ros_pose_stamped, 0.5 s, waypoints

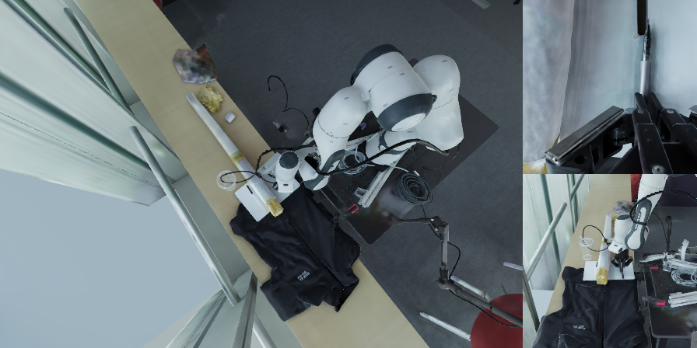R 462 -162 37, 0 1 -100, -98 -19 0, 9. Camera 700 -8 1102, -16 -23 -96, -82 57 0
pose: {position: {x: 0.4621, y: -0.1617, z: 0.0367}, orientation: {x: -0.771, y: 0.637, z: 0.003, w: 0.002}}
gripper: {position: 0.0089}

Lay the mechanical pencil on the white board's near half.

pose: {position: {x: 0.4610, y: -0.1614, z: 0.0362}, orientation: {x: -0.768, y: 0.640, z: 0.003, w: -0.002}}
gripper: {position: 0.0405}
